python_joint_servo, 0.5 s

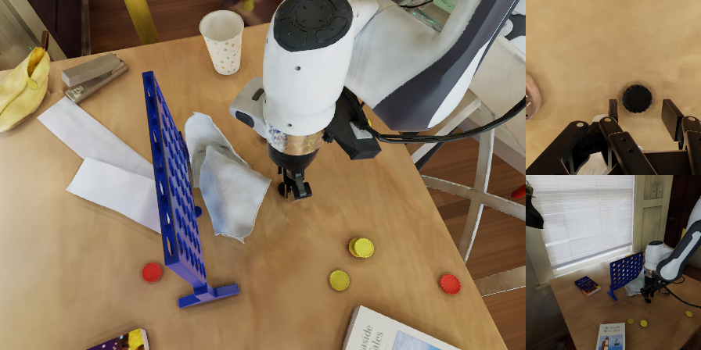R joints -14 24 4 -133 -7 158 26, 510 -79 36, 0 0 -100, 48 88 0, 47. Camera 714 81 587, -30 -32 -90, -73 68 -1
arm.servo_j([-0.242, 0.420, 0.070, -2.329, -0.121, 2.760, 0.453])
arm.gripper.move(0.047)

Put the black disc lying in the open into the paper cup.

arm.servo_j([-0.230, 0.471, 0.059, -2.313, -0.132, 2.794, 0.470])
